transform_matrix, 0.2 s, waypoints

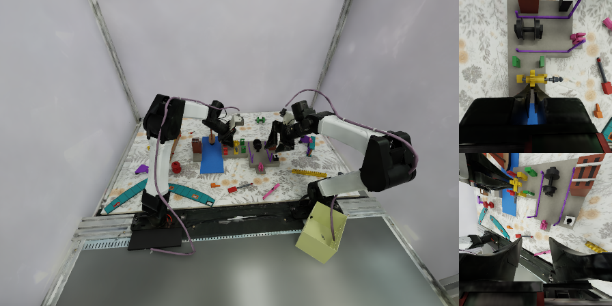R 233 -165 148, 48 52 -71, 16 -85 -51, 61. L 360 -4 71, 0 -74 -67, -100 1 0, 9. Camera -381 67 707, 73 -6 -69, -8 -100 0
right matrix: 0.861 0.164 0.481 0.233 -0.128 -0.846 0.517 -0.165 0.492 -0.507 -0.708 0.148; gripper: 0.061
left matrix: -0.008 -1.000 -0.005 0.360 -0.675 0.009 -0.738 -0.004 0.738 -0.003 -0.675 0.071; gripper: 0.009

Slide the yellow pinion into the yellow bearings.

right matrix: 0.861 0.165 0.481 0.233 -0.128 -0.846 0.518 -0.165 0.492 -0.508 -0.707 0.148; gripper: 0.060
left matrix: -0.007 -1.000 0.001 0.361 -0.681 0.004 -0.732 -0.004 0.732 -0.006 -0.681 0.069; gripper: 0.000
